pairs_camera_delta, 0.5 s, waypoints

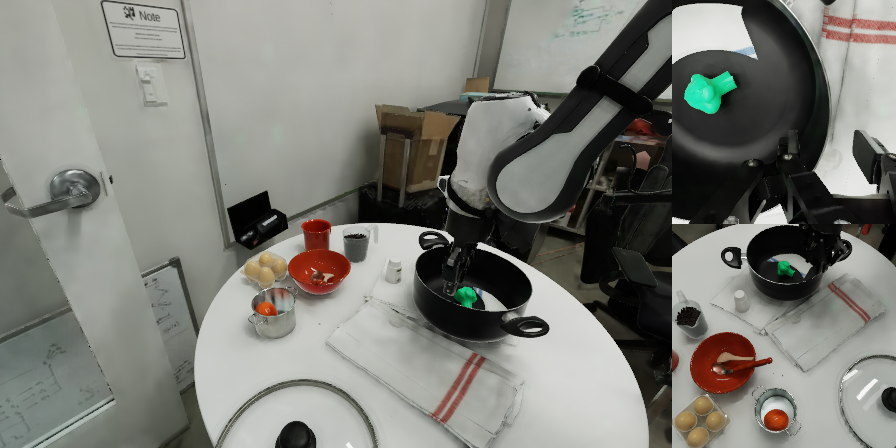R 227 114 628, 0 87 50, -61 39 -69, 41. Camera 533, 1 -89 -46

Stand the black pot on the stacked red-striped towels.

position x=+1 y=+10 z=+0 rotation rx=+0.0 ry=+1.2 rz=-1.2 grip=+1
